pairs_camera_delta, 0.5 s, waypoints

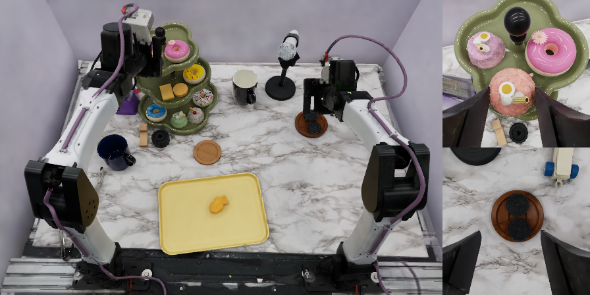R 296 -129 1035, -3 -25 97, 100 -4 2, 75. L -191 -240 913, 21 -57 80, 97 20 -11, 55. Camera 955, 0 -51 -86

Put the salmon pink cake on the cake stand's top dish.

R: position x=-1 y=+0 z=+0 rotation rx=+0.0 ry=-0.1 rz=-0.1 | L: position x=+2 y=-7 z=+10 rotation rx=+1.2 ry=-0.5 rz=-0.3 grip=-40
